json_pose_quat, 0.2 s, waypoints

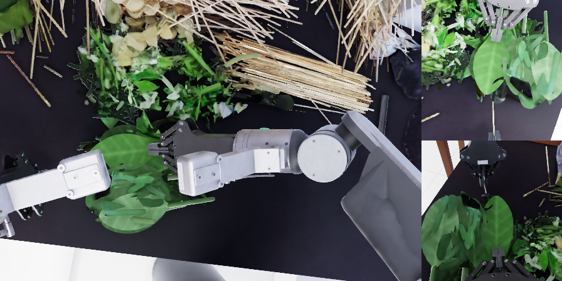R 258 154 67, -14 74 -66, 96 28 10, 0. L 188 302 48, 17 -30 -94, -88 -48 -1, 1. Camera 264 237 715, 3 -25 -97, 19 -95 25
{"right": {"position": [0.258, 0.154, 0.067], "rotation": [0.298, -0.531, -0.741, -0.284], "gripper": 0.000}, "left": {"position": [0.188, 0.302, 0.048], "rotation": [0.087, 0.845, -0.504, 0.152], "gripper": 0.001}}

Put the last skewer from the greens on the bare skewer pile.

{"left": {"position": [0.188, 0.305, 0.047], "rotation": [0.087, 0.846, -0.505, 0.147], "gripper": 0.000}}
